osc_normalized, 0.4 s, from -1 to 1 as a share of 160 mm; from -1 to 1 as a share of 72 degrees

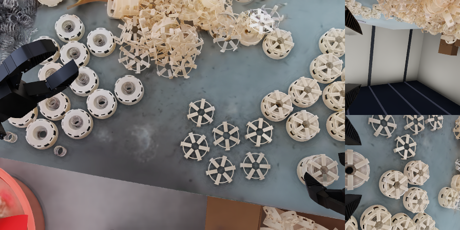R 361 -290 62, 45 35 -82, 61 -79 -1, 76. L 454 216 207, 68 -72 13, 0 18 98, 76. Camera 258 1 745, 22 4 -97, 17 -98 0

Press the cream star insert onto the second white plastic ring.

[-0.003, 0.002, 0.227, 0.000, 0.000, 0.000, -0.60, 0.000, 0.000, 0.000, 0.000, 0.000, 0.000, -0.60]
